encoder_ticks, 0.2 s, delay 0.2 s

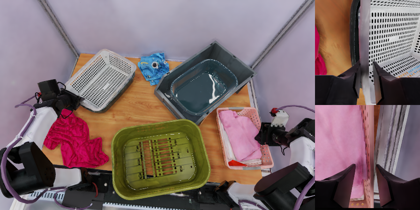R joints -45 91 62 -40 -23 -45, 264 -505 75, 50 6 -86, 8 -100 -2, 41. L joints 21 88 58 -20 5 -48, 375 404 98, 61 14 -78, 75 -42 51, 21. Camera 39 -11 831, 42 2 -91, 8 -100 1
1537,3084,2752,1587,1782,1531,41,2286,3054,2702,1816,2103,1498,21

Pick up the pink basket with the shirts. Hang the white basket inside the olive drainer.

1537,3111,2697,1704,1761,1533,34,2264,3082,2672,1879,2074,1471,21
